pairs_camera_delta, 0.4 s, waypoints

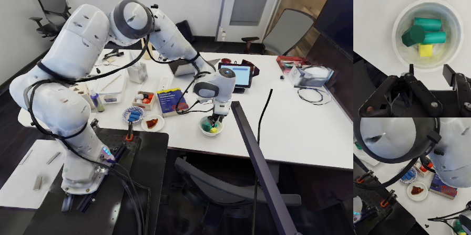R 228 33 950, 5 64 77, 82 -46 33, 55. Camera 850, 0 -66 -75

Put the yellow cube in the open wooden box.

position x=+3 y=+28 z=+47 rotation rx=+0.4 ry=-0.7 rz=-0.6 grip=-11
